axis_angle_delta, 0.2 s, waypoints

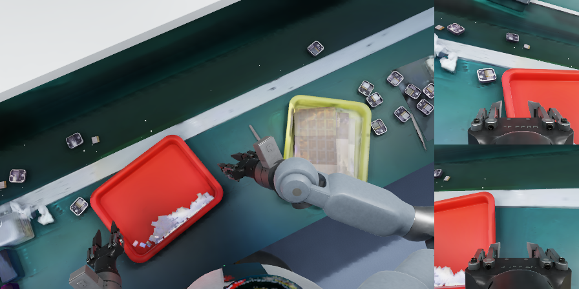R 393 -14 81, 39 45 -80, 49 -84 -24, 45. L 248 320 74, 72 13 -68, 39 -89 25, 45. Camera 123 40 1197, 28 -3 -96, -11 -99 0

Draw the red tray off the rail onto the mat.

right position: 1.3 3.8 -0.7; rotation: 0.04 0.78 0.63 3.3; gripper: 4.4
left position: -0.7 -0.2 -0.7; rotation: -0.38 0.29 0.88 4.7; gripper: 4.4
